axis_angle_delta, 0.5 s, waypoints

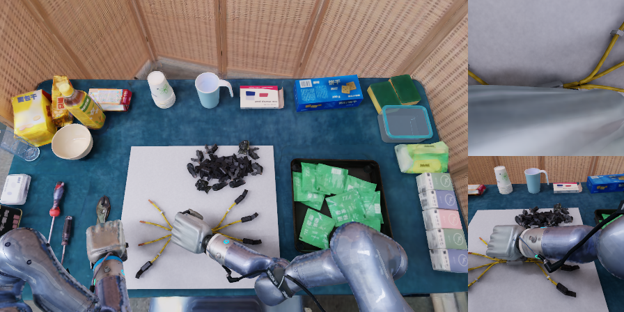R 315 84 27, 1 1 -100, 18 98 1, 10, tips -21 94 110, -38 110 135, -48 81 99, -53 75 77, -67 75 62. L 270 271 58, -10 -4 -99, 92 37 -11, 13, tips -2 92 115, 16 108 142, 21 86 90, 34 80 75, 51 84 68. Camera 222 -29 840, 37 1 -93, 1 -100 0

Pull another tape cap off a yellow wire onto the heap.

right gripper: 0.9; thumb: 0.0 0.0 0.0
left position: 14.8 -13.0 1.7; rotation: -0.01 -0.01 -1.00 12.8; gripper: 0.4; thumb: 0.0 0.0 0.0
